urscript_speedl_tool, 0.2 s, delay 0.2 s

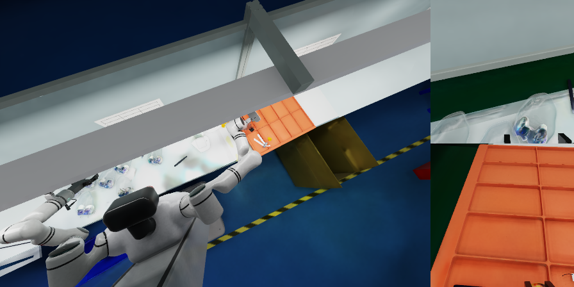R 256 935 373, 46 83 30, 54 0 -84, 21. L -686 789 15, -10 82 57, 99 1 17, 64. Camera 1020, 0 97 25, 100 0 0

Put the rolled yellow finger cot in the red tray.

speedl(in_tool([0.111, 0.182, 0.091, 0.09, 0.00, -0.16]), a=5) # right
rq_move(255) # right
speedl(in_tool([0.000, 0.000, 0.000, 0.00, 0.00, 0.00]), a=5) # left
rq_move(0) # left
